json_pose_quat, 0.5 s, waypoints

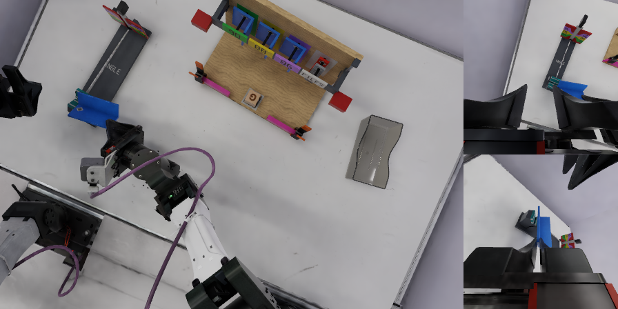R 261 243 114, 9 98 -19, 71 7 70, 5. L 275 403 202, 74 20 -64, 26 -97 0, 60. Camera 288 -41 865, 3 1 -100, 39 -92 0
{"right": {"position": [0.261, 0.243, 0.114], "rotation": [0.215, -0.323, -0.699, -0.601], "gripper": 0.005}, "left": {"position": [0.275, 0.403, 0.202], "rotation": [0.055, -0.897, -0.118, -0.422], "gripper": 0.060}}

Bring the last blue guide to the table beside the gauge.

{"right": {"position": [0.262, 0.243, 0.090], "rotation": [0.221, -0.313, -0.696, -0.607], "gripper": 0.000}, "left": {"rotation": [0.055, -0.898, -0.119, -0.421]}}
